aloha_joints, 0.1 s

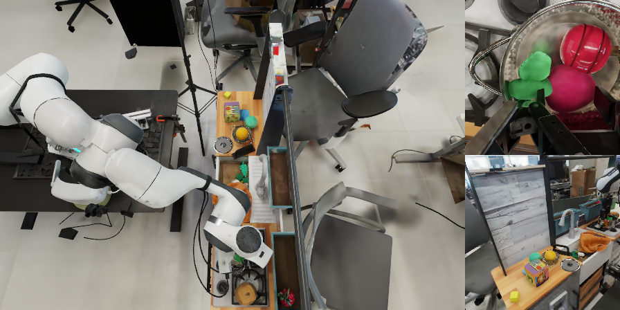R joints -35 82 10 -44 -14 126 -38, 675 -383 72, 0 -1 -100, -23 97 -1, 57. Camera 632 -429 1096, -2 40 -92, 100 5 0
[-0.603, 1.428, 0.182, -0.774, -0.239, 2.199, -0.663, 0.64]

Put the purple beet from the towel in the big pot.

[-0.613, 1.375, 0.184, -0.861, -0.246, 2.231, -0.651, 0.64]
